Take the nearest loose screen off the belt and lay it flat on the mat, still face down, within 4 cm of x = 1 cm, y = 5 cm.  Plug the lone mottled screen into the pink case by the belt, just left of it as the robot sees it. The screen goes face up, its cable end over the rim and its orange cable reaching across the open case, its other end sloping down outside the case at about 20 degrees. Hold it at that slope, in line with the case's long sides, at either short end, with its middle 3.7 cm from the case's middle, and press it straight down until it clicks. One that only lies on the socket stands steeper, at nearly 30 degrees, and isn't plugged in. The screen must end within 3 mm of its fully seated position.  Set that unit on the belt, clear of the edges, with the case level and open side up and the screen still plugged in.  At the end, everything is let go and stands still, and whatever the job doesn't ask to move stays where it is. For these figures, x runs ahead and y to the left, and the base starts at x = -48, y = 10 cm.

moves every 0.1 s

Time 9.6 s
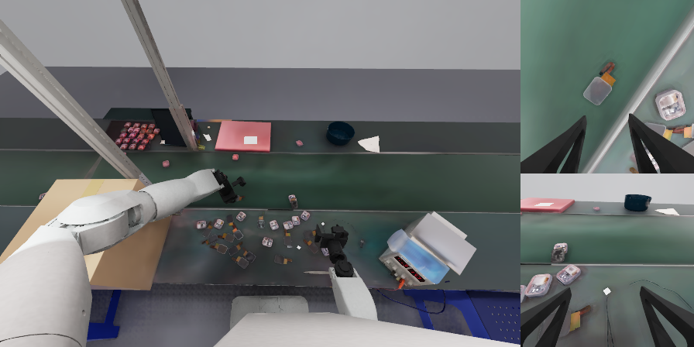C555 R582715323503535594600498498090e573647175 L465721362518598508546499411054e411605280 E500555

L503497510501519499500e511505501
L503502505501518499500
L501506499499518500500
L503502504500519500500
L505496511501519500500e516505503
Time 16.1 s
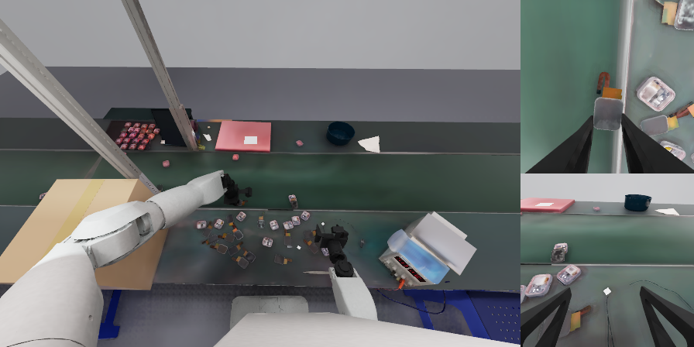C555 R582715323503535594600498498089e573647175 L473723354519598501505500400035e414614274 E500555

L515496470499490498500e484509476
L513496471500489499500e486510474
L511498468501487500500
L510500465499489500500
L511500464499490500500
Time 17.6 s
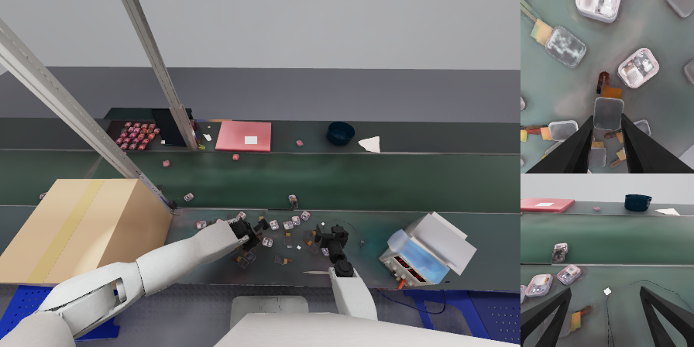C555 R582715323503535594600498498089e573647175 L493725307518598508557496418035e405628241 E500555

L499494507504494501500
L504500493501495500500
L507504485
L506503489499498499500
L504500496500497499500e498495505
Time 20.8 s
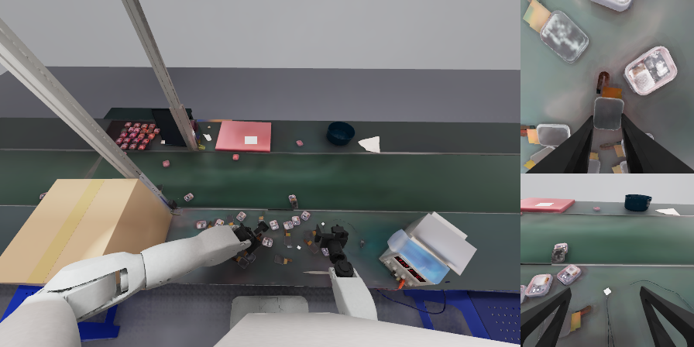C555 R582715323503535594600498498089e573647175 L493730306515598513564501423035e404625248 E500555

L500498501
L500497503
hold
hold
hold
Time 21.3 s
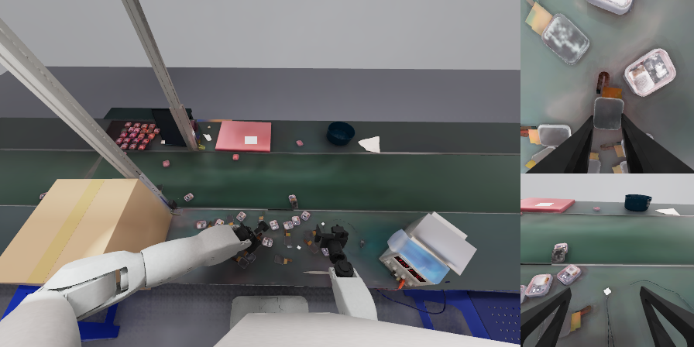C555 R582715323503535594600498498089e573647175 L494730306515598514564501423035e404624249 E500555

hold
hold
hold
hold
hold
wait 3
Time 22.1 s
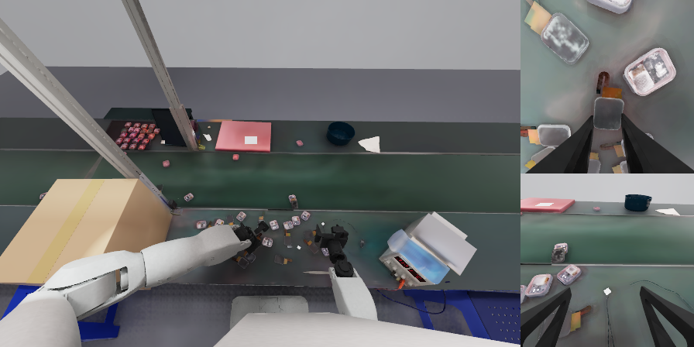C555 R582715323503535594600498498089e573647175 L494730306515598514564501423035e404624249 E500555

L500499500500500500514
L500498500500500500512
L501492500500500500508
L501487501e494487511
L503481505500496500500e494488512
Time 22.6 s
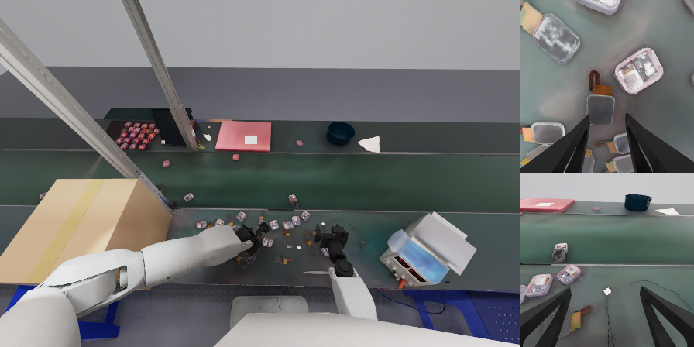C555 R582715323503535594600498498089e573647175 L495728304515598512565499424046e404623250 E500555

L501475517501491500500
L503481523502486500500
L506493514500484500500
L508504505499484500500e513507502
L514506501498484499500e515506506
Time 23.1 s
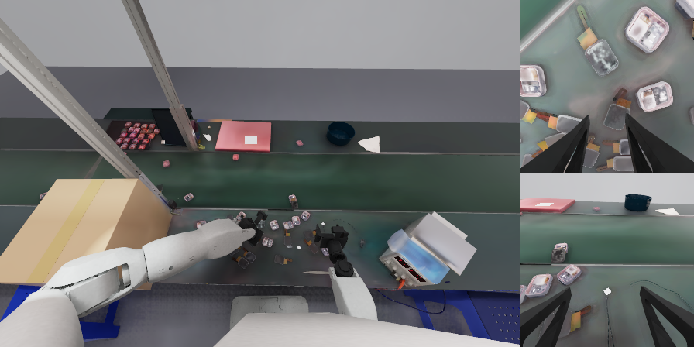C555 R582715323503535594600498498089e573647175 L495724312510598516582500443046e406625251 E500555

L513499513500484499500
L512492527502483500500
L510497519500483500500
L512502510499483499500e518508504
L513504506499484499500e518507505
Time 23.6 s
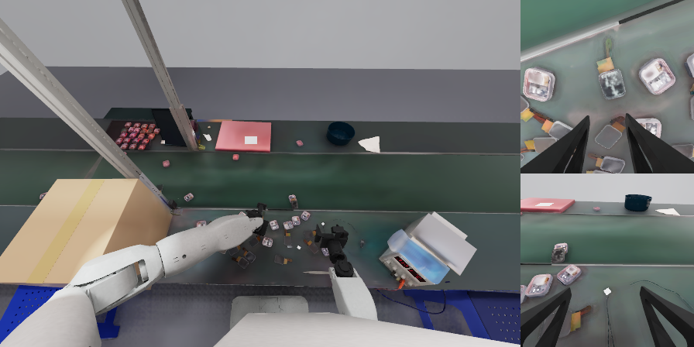C555 R582715323503535594600498498089e573647175 L500723321506598519596500471046e414629253 E500555

L510500512500485500500
L507496514501490500500
L507497510500492500500
L506499505500492500500
L505501505500492500500
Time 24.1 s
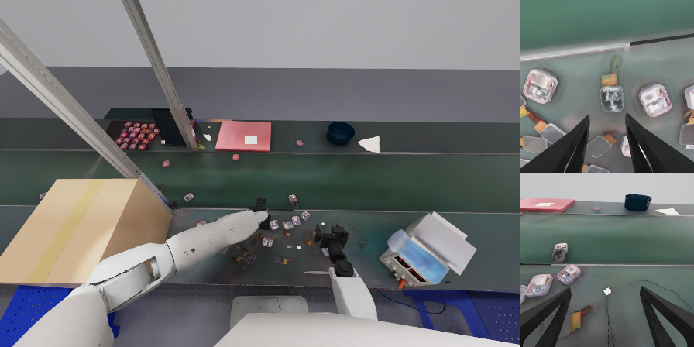C555 R582715323503535594600498498089e573647175 L502722327502598520599500489046e420632254 E500555

L506500504500493500500e507499507
L505499503500495500500e504496509
L502500504
L500501506
L499503503
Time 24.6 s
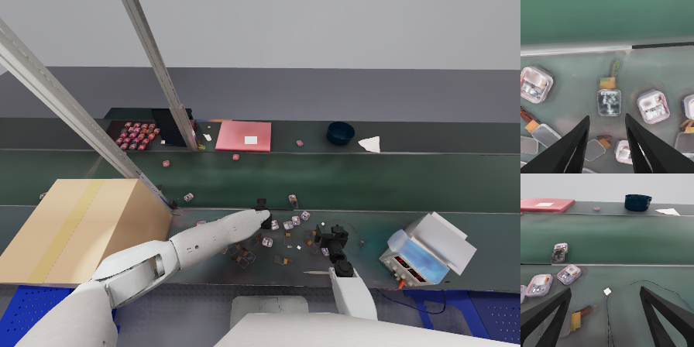C555 R582715323503535594600498498089e573647175 L503724328501598520600500495046e422632256 E500555

hold
L502498501e500496504
L502498500e500496504
L501497502
L500497503
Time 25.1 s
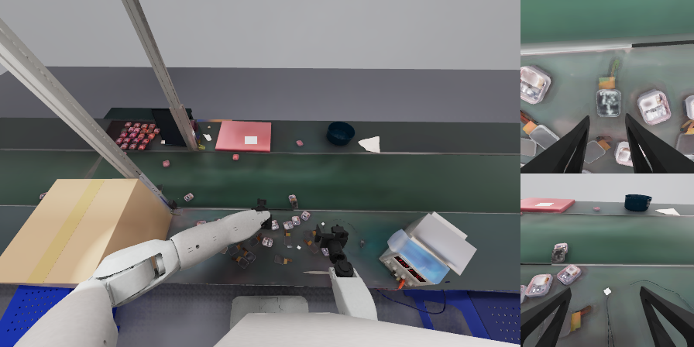C555 R582715323503535594600498498089e573647175 L503725327501598520600500494046e422631256 E500555

hold
hold
hold
hold
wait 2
L500502500500500500509
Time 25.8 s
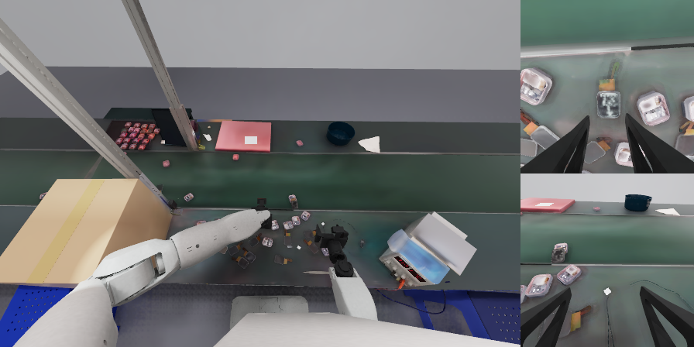C555 R582715323503535594600498498089e573647175 L503725328501598520600500495047e422631257 E500555

L501504501500500500509
L501504502500500500506
L503503502
L503504503e504496508
L502503503e503494509
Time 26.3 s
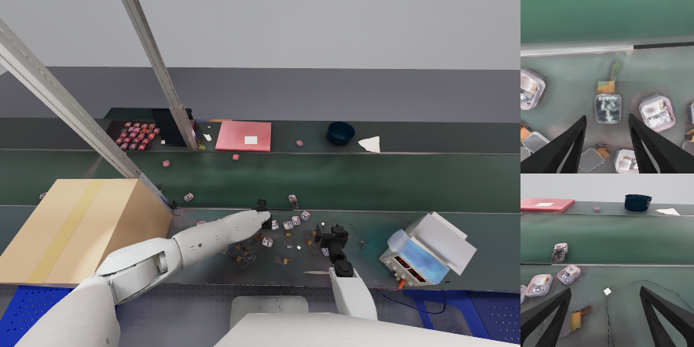C555 R582715323503535594600498498089e573647175 L504728328501598520600500494054e423631258 E500555

L501502504
L500501505
L500503502
L501504500
L501504499
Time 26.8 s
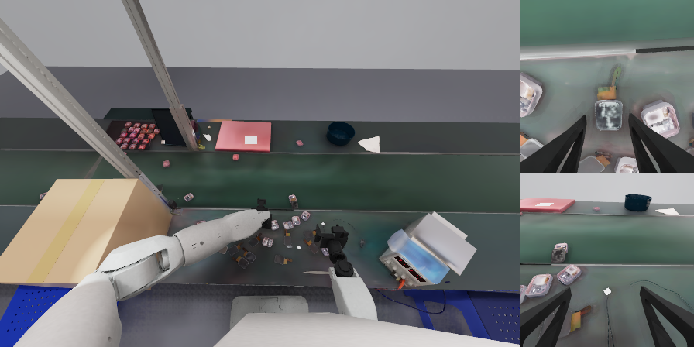C555 R582715323503535594600498498089e573647175 L503730330501598520600500495054e424631260 E500555

L501504499e502495507
L501504499e502495508
L501503501
L501504501
L500500500
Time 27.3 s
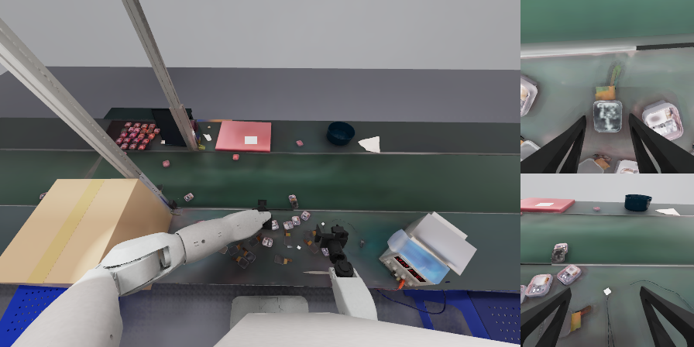C555 R582715323503535594600498498089e573647175 L504731329500598520600501495055e425630261 E500555

hold
hold
hold
hold
L500500499500500500470
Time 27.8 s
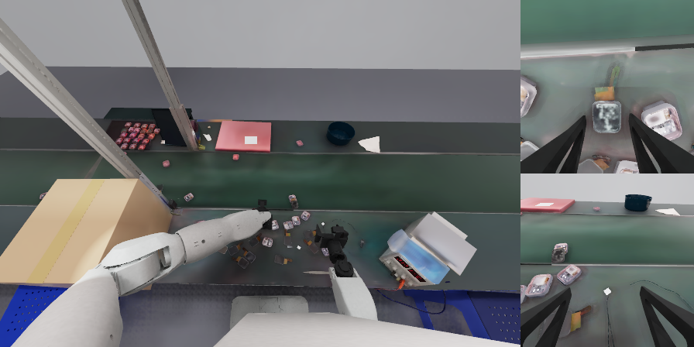C555 R582715323503535594600498498089e573647175 L504731329501598520600501495049e425630261 E500555

L500501499500500500470
L501501497499500500483
L500500497499500500492
L500500498499500500492
L500500498499500500492
L500497498
L500494498e496492507
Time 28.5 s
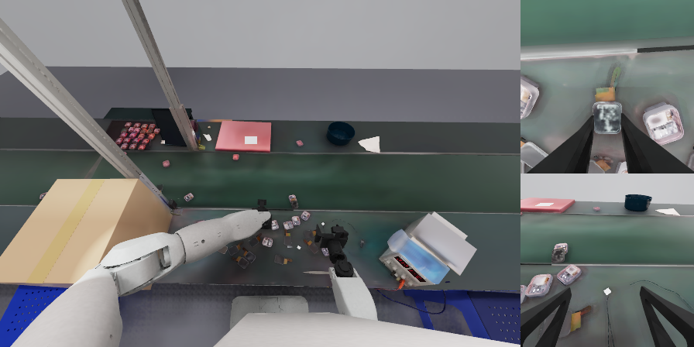C555 R582715323503535594600498498089e573647175 L504731330501598521600501495034e424630261 E500555

L495479499501502500490e484486507
L492465500502504499490
L477471507506508499490
L467485510508512499490
L461496506509514499490
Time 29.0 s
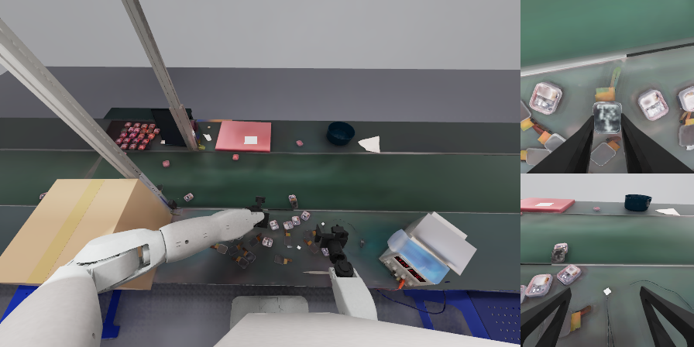C555 R582715323503535594600498498089e573647175 L499721330508596528598497480034e412622262 E500555

L461498501508514499490
L463496501508514498490
L465494504508514498490
L464492508509513498490
L466493509509512499490e475485484
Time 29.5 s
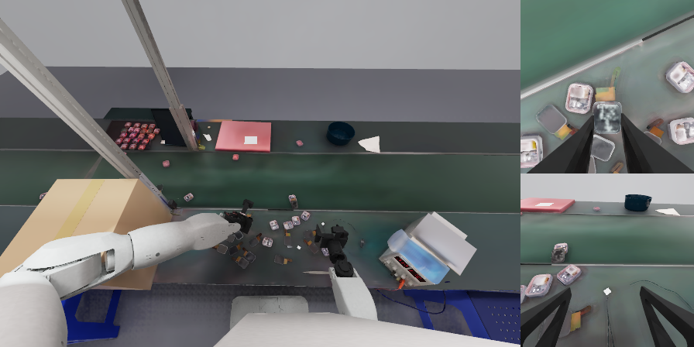C555 R582715323503535594600498498089e573647175 L484721330521590537589497455034e398613257 E500555

L476495506505508500490e484494485
L480499498503506500490
L484502493503508499490
L484499498504507499490
L483496503504505499490
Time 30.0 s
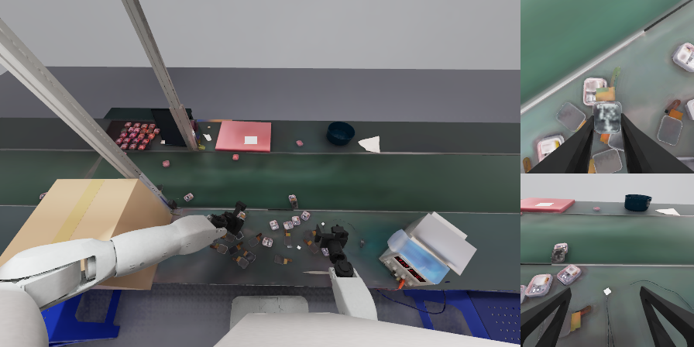C555 R582715323503535594600498498089e573647175 L477721329529587540582499443034e392610253 E500555

L488495505503503500490e494498491
L494499505e499503492
L498506500
L501512492
L502507495
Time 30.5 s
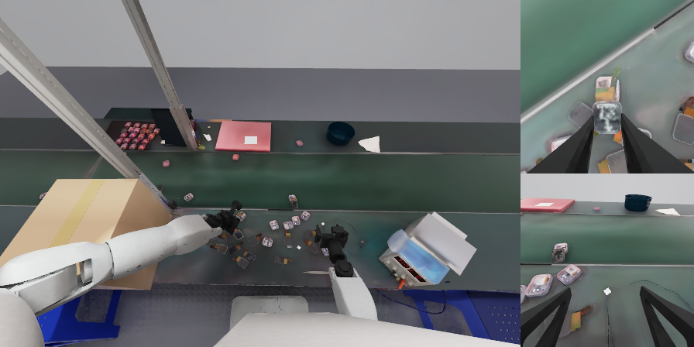C555 R582715323503535594600498498089e573647175 L473722331529586542581501442034e391611251 E500555

L502503499
L501504501
L501503501
hold
L501498500
